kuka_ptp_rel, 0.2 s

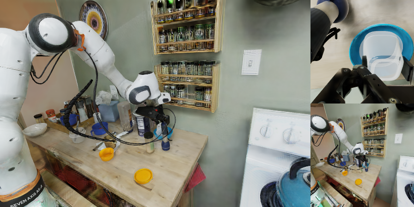R joints -7 24 -8 -120 12 158 -15, 618 -176 76, 24 -5 -97, 17 98 -1, 54. Camera -72 -617 540, 77 53 -36, 54 -84 -8

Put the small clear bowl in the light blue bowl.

PTP_REL {A1 -0.37, A2 0.68, A3 0.41, A4 0.05, A5 0.08, A6 0.65, A7 -0.13}
GRIP(14.0)
